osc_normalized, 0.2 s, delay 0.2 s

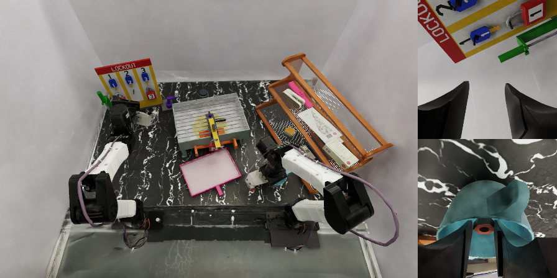R 176 -254 44, 0 0 -100, 86 51 0, 29. L 413 397 240, 93 27 -26, -33 25 -91, 47. Camera -192 2 962, 51 2 -86, 1 -100 -2

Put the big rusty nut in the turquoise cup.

[-0.006, 0.001, -0.001, -0.014, 0.015, 0.000, 0.05, 0.001, 0.000, -0.002, 0.003, 0.003, -0.001, -0.06]
